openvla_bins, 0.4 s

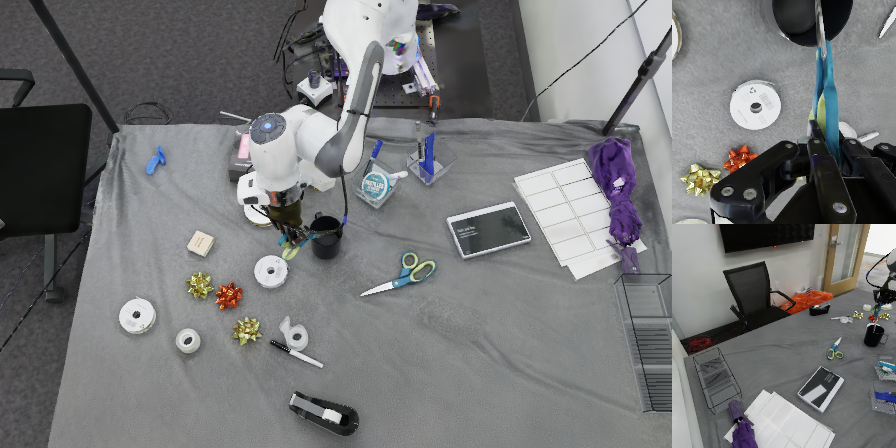R -100 41 1317, 7 63 77, 72 50 -48, 11. Camera 1381, 1 -45 -90

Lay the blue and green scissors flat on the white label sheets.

173 110 101 136 127 106 0
